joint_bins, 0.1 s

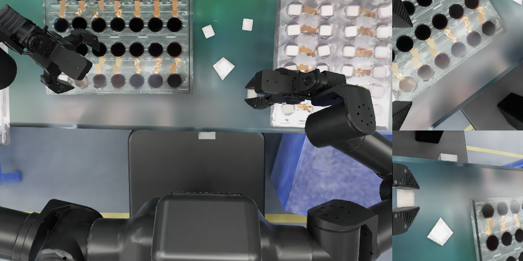R joints -10 -56 24 -145 1 68 79, 280 -142 87, -12 46 -88, 99 -4 -16, 28. L joints 69 103 59 -112 13 -3 -78, 342 290 127, -15 -20 -97, -81 58 1, 108. Camera 276 7 1070, -10 0 -100, 1 -100 0

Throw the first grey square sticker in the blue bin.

156 140 94 127 124 126 124 34 128 128 128 128 128 128 128 254
